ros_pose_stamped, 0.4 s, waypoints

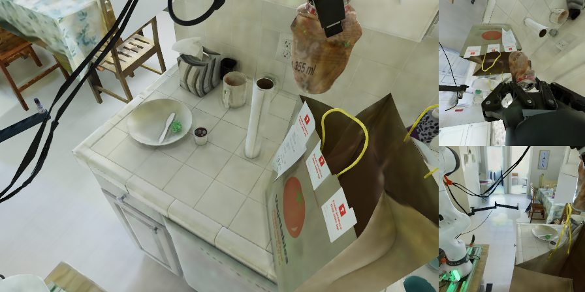R 517 -202 561, 40 -33 -85, 82 54 18, 49. Camera 115 -264 762, 54 30 -78, 49 -87 0
pose: {position: {x: 0.5171, y: -0.2015, z: 0.5606}, orientation: {x: 0.476, y: 0.837, z: -0.047, w: 0.267}}
gripper: {position: 0.0495}

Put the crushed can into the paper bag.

pose: {position: {x: 0.5193, y: -0.2779, z: 0.5667}, orientation: {x: 0.453, y: 0.849, z: -0.048, w: 0.267}}
gripper: {position: 0.0088}
